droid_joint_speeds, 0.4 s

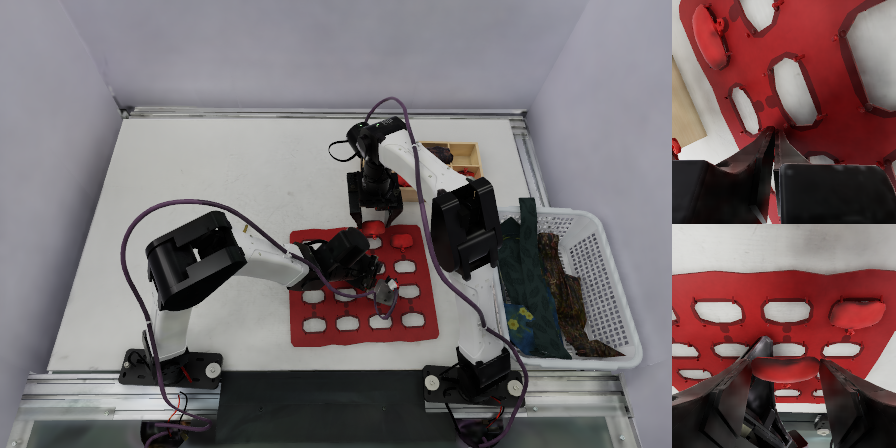R joints 30 126 109 -73 0 23, 333 -94 82, 0 0 -100, 12 -99 0, 53. L joints -60 112 55 12 -3 64, 272 -76 17, 40 -59 -70, -69 30 -65, 0. Camera -184 -25 944, 51 1 -86, 5 -100 1

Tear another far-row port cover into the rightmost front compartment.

[-0.01, -0.01, -0.01, 0.00, 0.00, -0.01, 0.51, 0.00, 0.00, 0.00, 0.00, 0.00, 0.00, 1.00]
